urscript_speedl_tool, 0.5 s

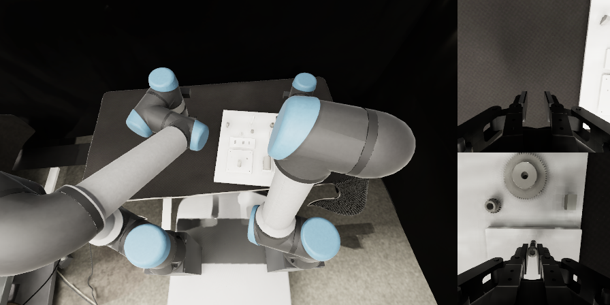R 245 880 584, 0 100 0, 100 0 -10, 12. L -194 768 518, 0 100 9, 100 0 -5, 23. Camera 949, -2 88 47, 100 2 0

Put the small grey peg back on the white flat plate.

speedl(in_tool([-0.003, 0.002, 0.011, 0.00, -0.01, 0.00]), a=5) # right
rq_move(255) # right
speedl(in_tool([0.000, 0.000, 0.000, 0.00, 0.00, 0.00]), a=5) # left
rq_move(187) # left
